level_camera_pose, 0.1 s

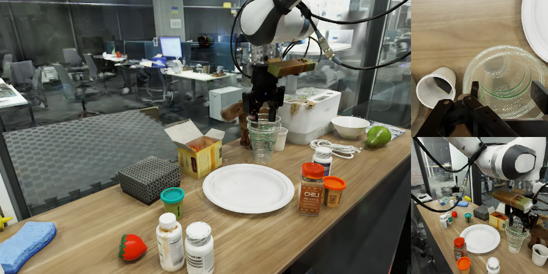R 157 255 734, 1 100 -1, -83 1 -56, 62. Camera 376, -1 37 93, 100 4 0
R539564433501600499417501444062

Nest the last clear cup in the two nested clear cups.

R540566433500600501417500444062
